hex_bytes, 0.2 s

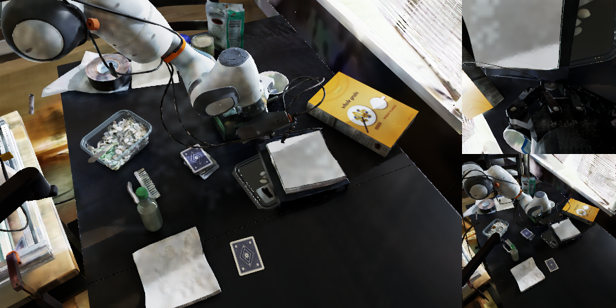R 96 826 692, 27 96 8, -93 28 -25, 41. Camera 844, 0 79 61, 100 1 0

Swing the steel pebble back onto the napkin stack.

7F68037FF7F37FB813FD9
